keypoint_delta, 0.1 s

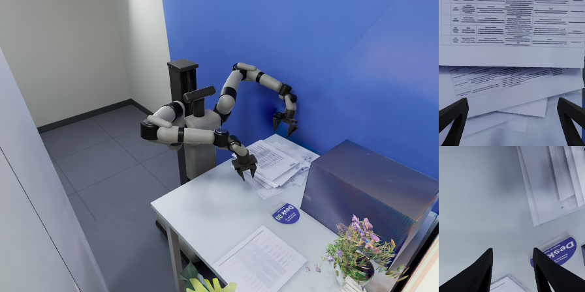R 128 825 958, 23 97 -8, 96 -21 21, 38. L 340 808 1311, -31 91 -29, -66 1 75, 86. Base. Camera 933, 0 56 83, 100 0 0

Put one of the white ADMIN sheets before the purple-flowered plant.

R514499526488500497495503509 L500500500497500504503501497 B500500500
